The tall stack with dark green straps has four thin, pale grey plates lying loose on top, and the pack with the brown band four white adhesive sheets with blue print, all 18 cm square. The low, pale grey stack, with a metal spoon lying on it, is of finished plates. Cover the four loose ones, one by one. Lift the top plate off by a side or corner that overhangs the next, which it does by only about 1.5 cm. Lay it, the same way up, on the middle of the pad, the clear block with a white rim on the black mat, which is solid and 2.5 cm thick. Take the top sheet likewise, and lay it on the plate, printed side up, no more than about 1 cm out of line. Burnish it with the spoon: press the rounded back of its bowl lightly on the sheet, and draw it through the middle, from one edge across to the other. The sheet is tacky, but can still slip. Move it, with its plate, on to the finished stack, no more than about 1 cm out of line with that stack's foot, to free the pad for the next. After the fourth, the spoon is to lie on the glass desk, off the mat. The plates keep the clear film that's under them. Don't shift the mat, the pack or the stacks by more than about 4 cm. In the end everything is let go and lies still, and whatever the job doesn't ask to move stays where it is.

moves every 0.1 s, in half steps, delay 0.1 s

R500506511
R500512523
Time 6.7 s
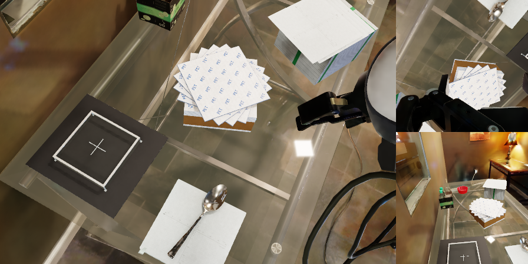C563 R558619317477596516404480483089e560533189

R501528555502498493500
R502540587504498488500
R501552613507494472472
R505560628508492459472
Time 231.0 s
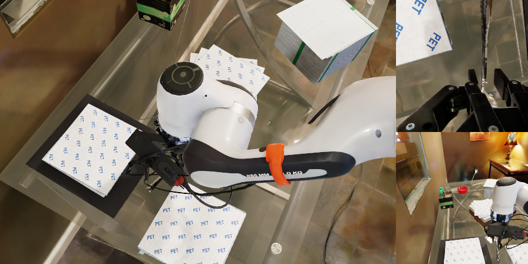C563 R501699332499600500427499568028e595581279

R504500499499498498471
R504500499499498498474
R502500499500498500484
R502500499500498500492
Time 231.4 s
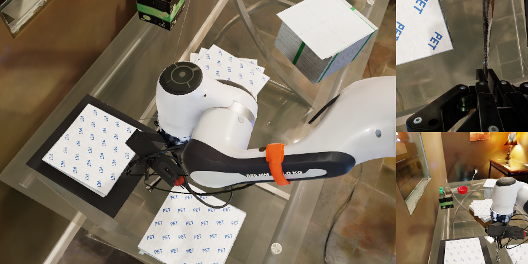C563 R501698332500600500427500568008e595581279

R502500499500498500492
R502500499500500500492
hold
hold
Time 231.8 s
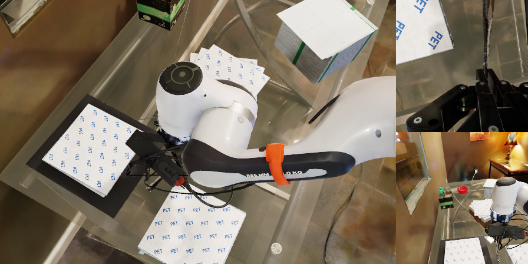C563 R501698332500600500426500568008e595581279

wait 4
R499488498
R497476497
R473448491496498501492
R451420484493496505492
R416404476483492511492
R393398471477486517492
R379408479470482522492
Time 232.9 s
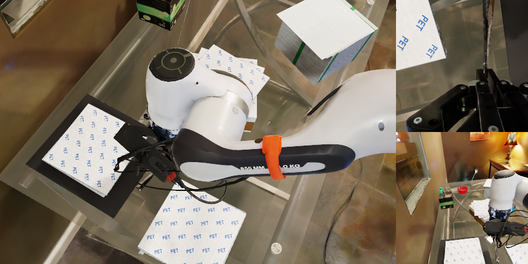C563 R494689330497600496425500566008e594580279

R367418485464480524492
R365436505462482525492
R367448520462482525492
R369468538464484524492
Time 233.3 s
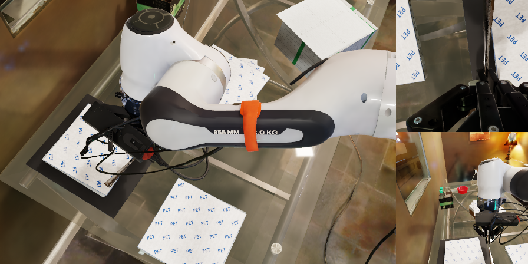C563 R475676329486597478418501557008e585585285

R371482548466484523492
R382504550471488519492
R393522546476490515492
R419536534483494511492
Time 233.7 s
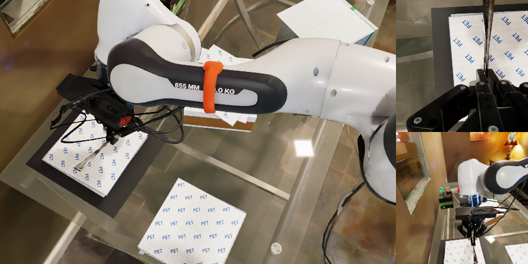C563 R461676335480592466414500551008e574593292

R439540525488498507492
R461530516493500505492
R476516511
R486500509
